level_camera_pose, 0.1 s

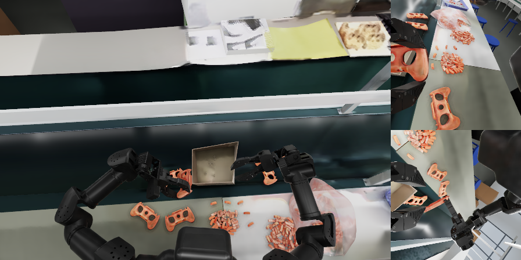R 188 1020 321, -89 38 -25, -44 -57 70, 44. L -40 1100 251, 67 71 -23, -75 63 -20, 68. Camera 1287, 1 89 46, 100 -1 0
R547755330411538475456443570044 L490775313567571477425563480068

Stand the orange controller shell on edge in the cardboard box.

R545754330414541469449443565044 L495772310569566470429570491050
